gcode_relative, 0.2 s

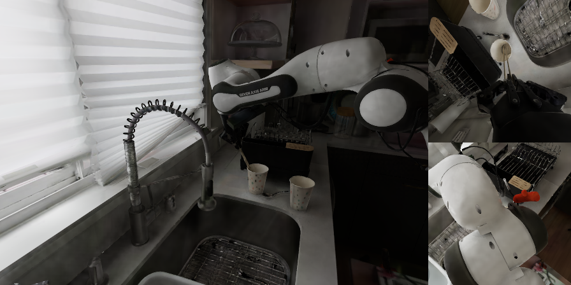R 621 -300 204, -13 -32 -94, 53 77 -34, 5. Camera 329 533 540, 41 -85 -35, -90 -43 1

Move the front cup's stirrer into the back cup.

G91 G1 X-0.5 Y0.0 Z0.6 A-0.1 B-0.1 C-0.2 S0.0
